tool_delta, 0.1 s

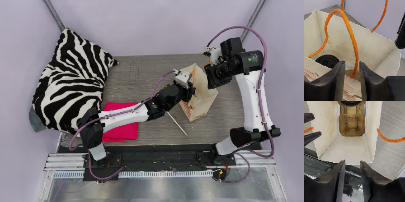R 253 624 438, -19 88 43, 91 0 41, 24. L 169 659 452, 69 9 71, 72 -19 -67, 23. Camera 952, -3 87 50, 100 3 0

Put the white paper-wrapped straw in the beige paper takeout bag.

R500500500500500500500 L500500492499500500501
